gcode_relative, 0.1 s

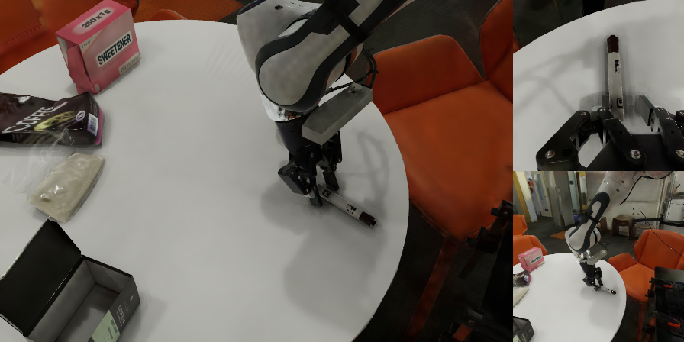R 483 -34 20, -48 14 -87, 21 98 4, 44. Camera 326 486 755, 30 -54 -79, -87 -49 0

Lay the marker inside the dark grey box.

G91 G1 X0.2 Y-0.2 Z0.3 A0.0 B0.0 C0.0 S44.5
